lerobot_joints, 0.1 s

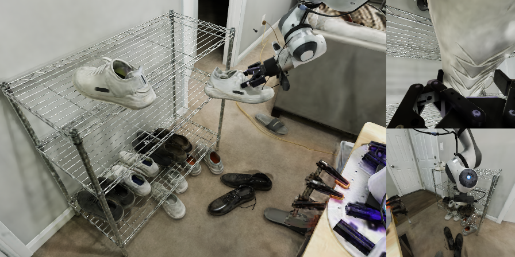R joints -39 46 7 -106 87 130 -142, 628 -229 26, 69 49 -54, -56 83 4, 79. Camera 200 664 647, 44 -58 -69, -78 -62 2
{"j1.pos": -39.4, "j2.pos": 45.6, "j3.pos": 6.6, "j4.pos": -106.1, "j5.pos": 87.1, "j6.pos": 129.9, "j7.pos": -141.7, "grip.pos": 90}

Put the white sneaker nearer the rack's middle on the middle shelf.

{"j1.pos": -39.3, "j2.pos": 51.8, "j3.pos": 6.7, "j4.pos": -100.5, "j5.pos": 94.1, "j6.pos": 134.5, "j7.pos": -145.5, "grip.pos": 44}
